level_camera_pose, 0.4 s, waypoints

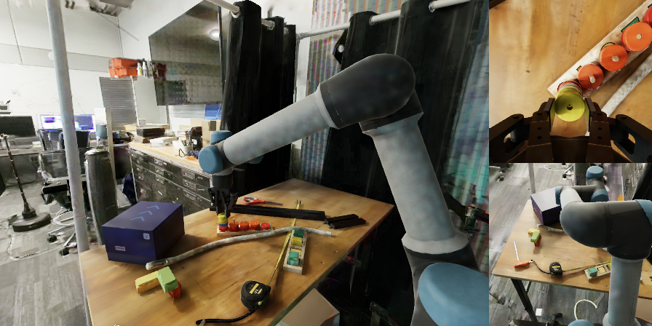R -85 375 760, -1 100 1, 79 1 -61, 33. Camera 461, 0 24 97, 100 1 0
R479594440499600501579501439033

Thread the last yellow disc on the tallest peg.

R479595440499600501579501438000
